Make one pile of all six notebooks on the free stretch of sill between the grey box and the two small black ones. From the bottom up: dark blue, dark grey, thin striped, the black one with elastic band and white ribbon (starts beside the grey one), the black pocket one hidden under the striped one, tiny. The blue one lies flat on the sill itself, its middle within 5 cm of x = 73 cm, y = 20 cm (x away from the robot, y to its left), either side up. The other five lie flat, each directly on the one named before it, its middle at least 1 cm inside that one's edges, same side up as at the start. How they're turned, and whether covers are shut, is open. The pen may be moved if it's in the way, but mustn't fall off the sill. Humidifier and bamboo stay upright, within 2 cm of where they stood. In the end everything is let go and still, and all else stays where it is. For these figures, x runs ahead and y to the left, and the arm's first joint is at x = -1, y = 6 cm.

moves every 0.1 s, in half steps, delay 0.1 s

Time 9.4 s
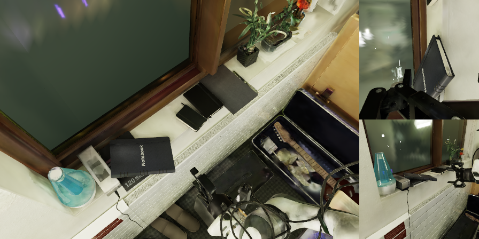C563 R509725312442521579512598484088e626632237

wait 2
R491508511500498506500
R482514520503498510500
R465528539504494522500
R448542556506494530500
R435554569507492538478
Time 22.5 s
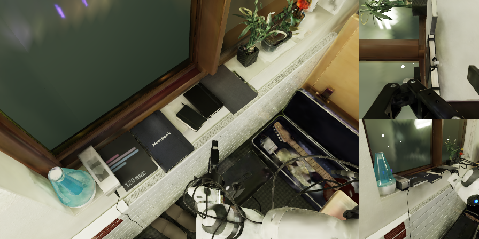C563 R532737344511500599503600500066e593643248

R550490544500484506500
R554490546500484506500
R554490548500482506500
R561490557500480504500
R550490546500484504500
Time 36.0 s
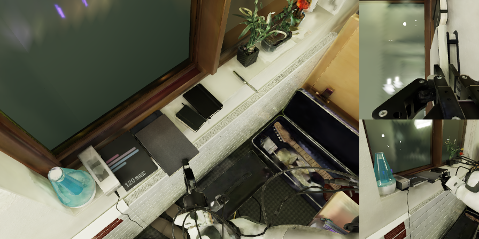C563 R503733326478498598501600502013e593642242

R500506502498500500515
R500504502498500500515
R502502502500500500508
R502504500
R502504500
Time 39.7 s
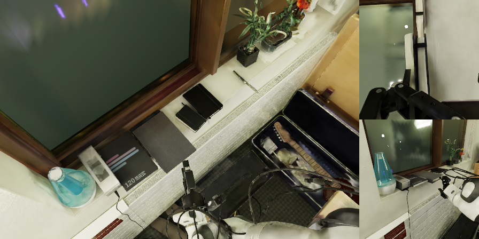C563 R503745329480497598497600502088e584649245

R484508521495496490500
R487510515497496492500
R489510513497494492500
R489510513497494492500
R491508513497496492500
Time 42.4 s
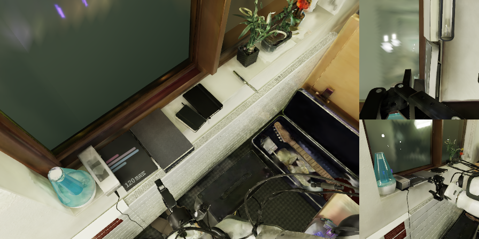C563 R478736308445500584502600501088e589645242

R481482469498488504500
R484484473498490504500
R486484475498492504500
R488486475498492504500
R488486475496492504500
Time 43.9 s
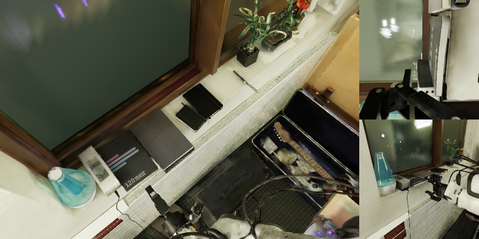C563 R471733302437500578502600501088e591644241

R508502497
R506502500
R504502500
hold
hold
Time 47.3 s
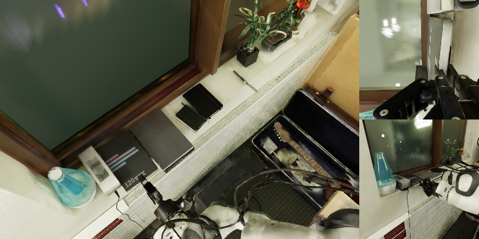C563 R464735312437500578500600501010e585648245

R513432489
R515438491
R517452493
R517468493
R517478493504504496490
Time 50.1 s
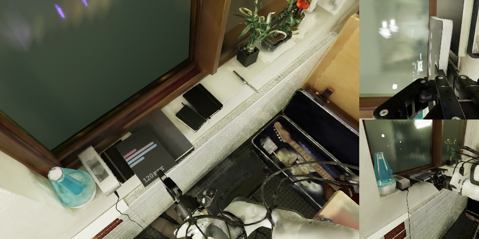C563 R485727315437500578503600502010e601639243

R590478541503492510490
R578480544503494512490
R566490545503494512490
R555498540503494510490
R534512525503494510490
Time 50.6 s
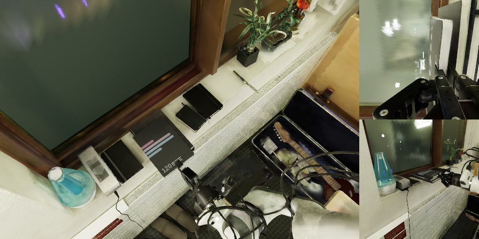C563 R498728324436498577501600503010e608636244

R519522514503494508490
R506516504503494508490
R498510498503494508490
R494502500501494508490
R494496498501494508490
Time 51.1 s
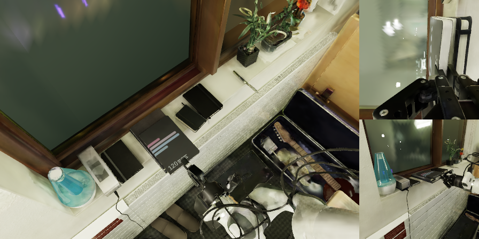C563 R502731325436498577501600504010e607637245

R494494498501494508490
R494494498503494508490
R496494500502496506490
hold
R502500502500498502515
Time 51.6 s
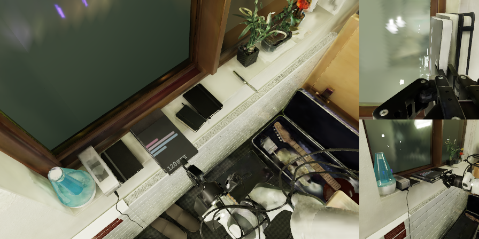C563 R500730325434495575498600504010e606637245

R502500502500500500515
R502500502500500500515
R502502500500500498508
R502504500
R502506500
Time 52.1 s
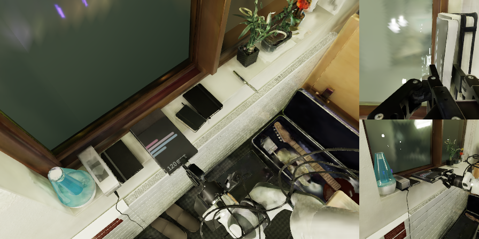C563 R501730325434494575497600505026e606637245

R502506500
R502506498
R502504498
R500504498
hold
R509508487496500496540
R518512474492500495540
R522538470492500495540
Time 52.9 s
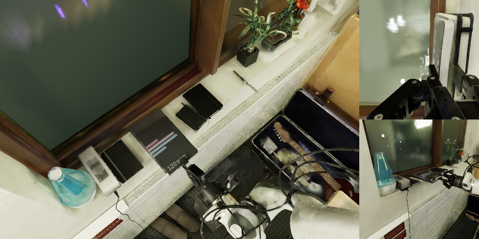C563 R501732325434496575498600503036e606637245

R520560470494502495540
R512554475496502498540
R505556484498502500534
R497552492500504504526
R496538496500504506517
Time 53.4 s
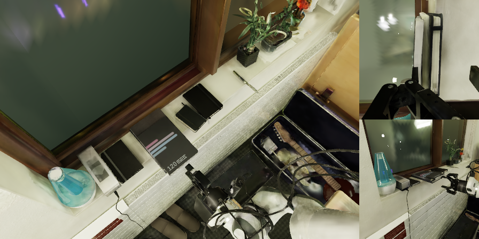C563 R505741321433502574503600500079e605638245

R494526496500504506508
R494512498500504506500
R492500499502504506500
R492496499502504506500
R492496499502504506500
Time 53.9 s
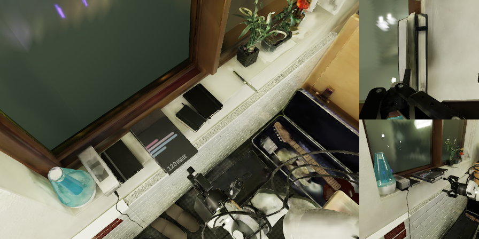C563 R505744321433501574502600500088e601639246

R483498511
R474500524
R469500533
R469500539
R471500544
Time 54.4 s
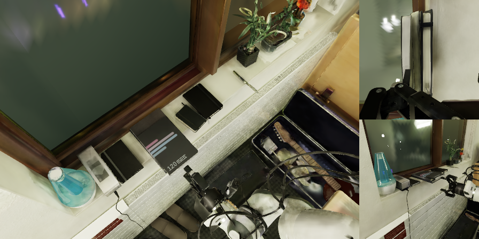C563 R501742323434498575500600502088e599640247

R474502546
R481504538
R481506534
R482506532496498496500
R482508532496498496500
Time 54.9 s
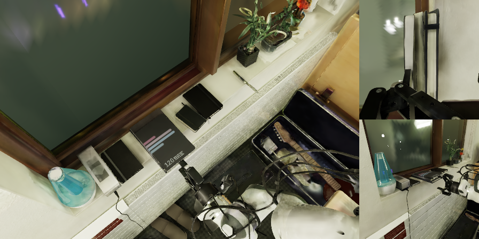C563 R497741327435497576498600503088e596642249

R486508527496498496500
R486508525496498494500
R486508525496496494500
R484506527496496494500e488506499
R486506527498496494500e488506499
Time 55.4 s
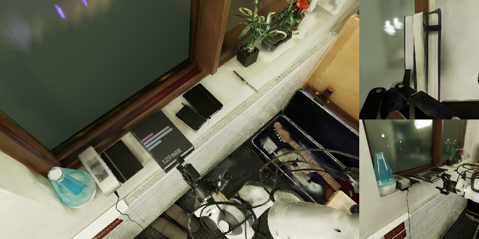C563 R495741330435498576499600502088e595643249

R488506521498496496500
R489508511498496496500
R491508507498496496500
R493510507498496494500
R494510504498496494500
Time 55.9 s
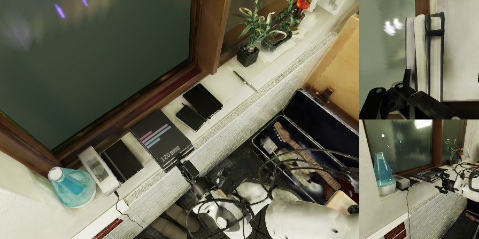C563 R494741332435497576499600502088e593644249

R494510504498496496500
R496510502
R498508500
R500508500
R500508500
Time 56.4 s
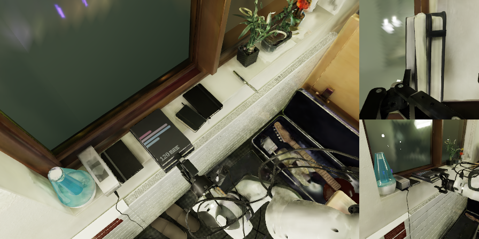C563 R493741333434499575500600502088e593644249

R502508500
R502508500
R502508500
R502508500
R502508500
R502508500
R517502485
R534498471
R564490471498504498500
R590476473498506500500
R597462478500508502500
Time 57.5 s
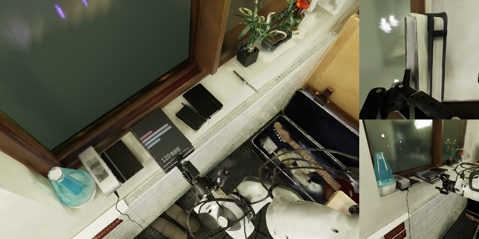C563 R497744331434501575502600500088e595643249

R603452504502514504500
R599444528504516506500
R594438545504518506500
R593440557506520505500
R589442563506520505500
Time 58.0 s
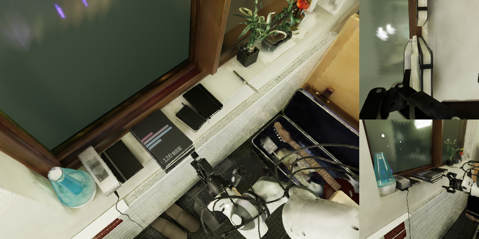C563 R510743336439503580503600498088e601640248

R585446561506520505500
R580452566506518504500
R576454568506518504500
R570458569504516504500
R564458569504516504500
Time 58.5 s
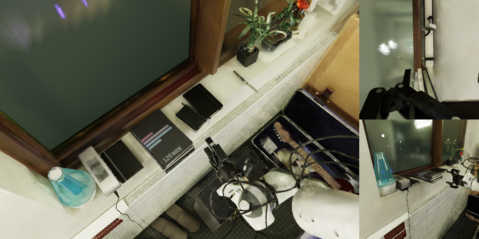C563 R525740350450503587502600498088e605639251

R553458566504514504500
R543460559506512504500
R534464551506510504500
R525468540506508504500
R519472535504506504500
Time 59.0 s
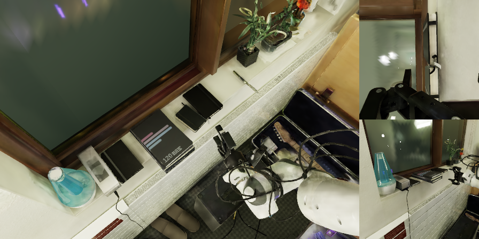C563 R533739361457503590502600498088e606639253

R516474529504504504500
R514472527504504504500
R514472525506504504500
R512472523506504504500
R512472521506504505500
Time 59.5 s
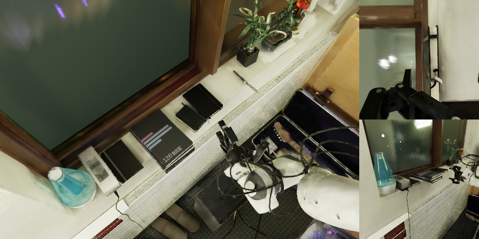C563 R536739365459503591503600498088e605639254

R512472521504504506500
R509472515504504506500
R505472512506502504500
R503472508506502504500
R502472506506502504500
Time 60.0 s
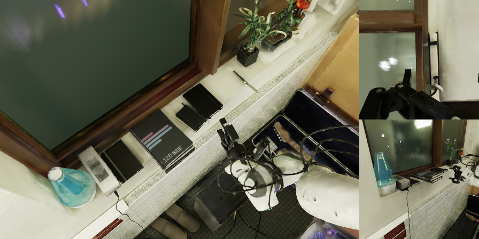C563 R537739367460503592502600498088e605640255

R504470506506502504500
R504470504506502504500
R504472504504502504500
R504476500
R504480496
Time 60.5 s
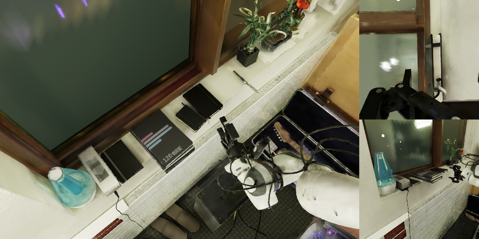C563 R537737368460501592501600499088e605639255

R504486494
R501492492
R503498492
R504502494
R506504496
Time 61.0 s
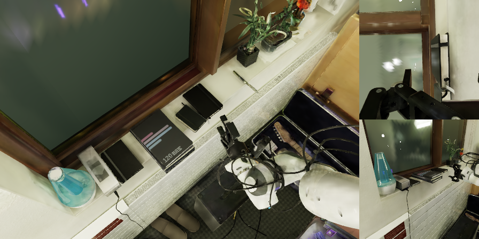C563 R537735368460500592500600500088e606639254

R504502498
hold
hold
hold
hold
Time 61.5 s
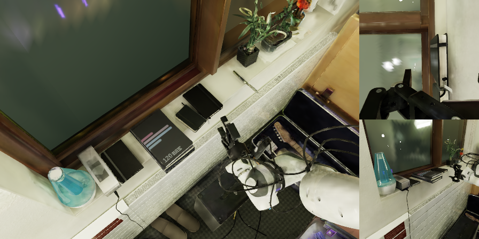C563 R537735367460500592501600500088e606639254

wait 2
R495506516
R488510531
R480514550
R469518565
R463524569
R459528567
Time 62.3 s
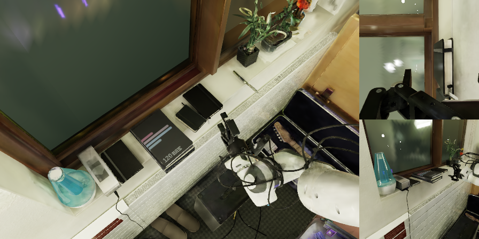C563 R537734373462498592501600503088e605640256

R466528551496496500460
R471526536494496500460
R478526524494496500460
R481524516492496503460
R483520513492496503460
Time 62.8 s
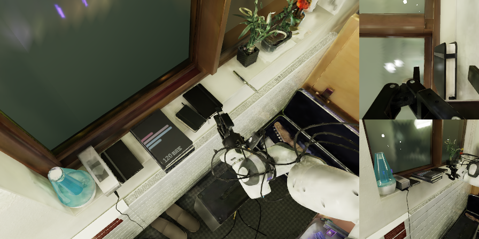C563 R534735378462497592502600504058e600643259

R485520513492496503460
R487516511494496502460
R491512509496496500460
R494508504498498500469
R498502502500498500478
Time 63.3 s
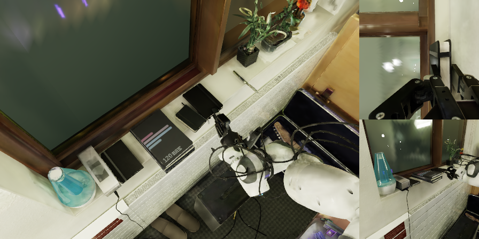C563 R532737379461500592501600501020e599644259

R500498500500500500482
R502498498500500500482
R502498498500500500482
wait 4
R508482497
R514466497
R516448495
R515432491
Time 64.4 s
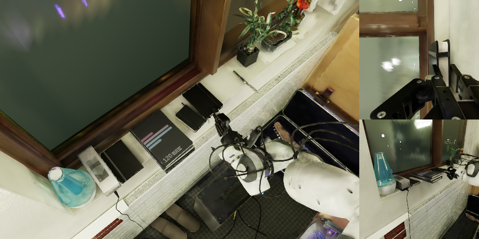C563 R533737380460501592501600499018e600644259

R511440487
R507454485
R507470483
R505480486506500496490
R505484486506500496490
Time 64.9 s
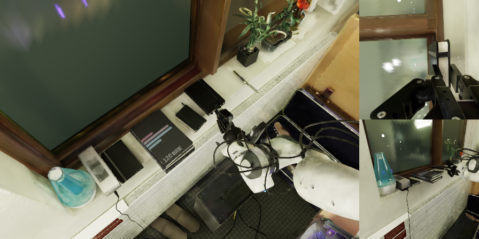C563 R534731380460501592499600498018e604641258

R503484488506500496490
R503482488
R503484492
R504488496
R504494498
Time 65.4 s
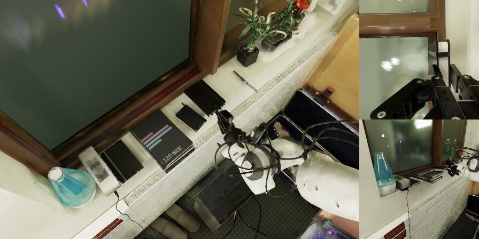C563 R534729379460501592501600500018e605640257

hold
hold
hold
R498502502
R496502502
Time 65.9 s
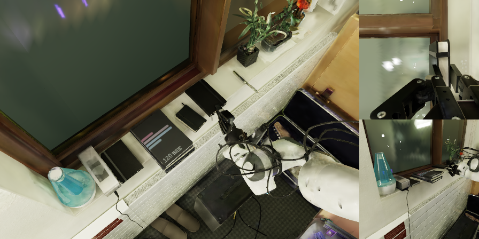C563 R535729378460500592501600501018e605640256

R498502502
R498502504
R498504504
R498502504
R498502504
R491500485
R481496465
R471490438
R467486418
R471480410
R474474406
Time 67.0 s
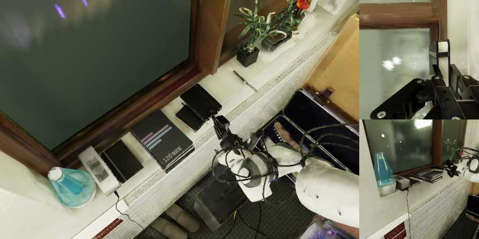C563 R529729371460500591501600501018e605639254

R478472403
R480472405
R480472403
R480472403
R480472407
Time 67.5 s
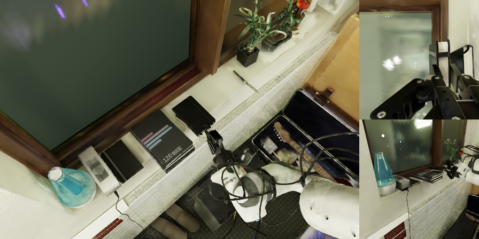C563 R521726354460499592501600501018e610636248

R476474408
R472474408
R471476412
R459482419500500500490
R448488426
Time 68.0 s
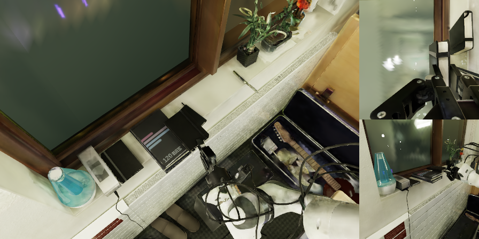C563 R514723338460499591500600501018e612635244

R445492434
R439502445
R436512455
R448528476
R461540491
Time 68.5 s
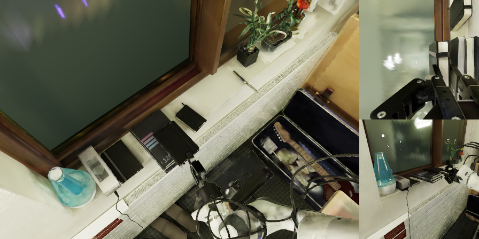C563 R506722327459499591500600501018e609635241

R476534502
R484522505
R486510503
R488502501
R490500501
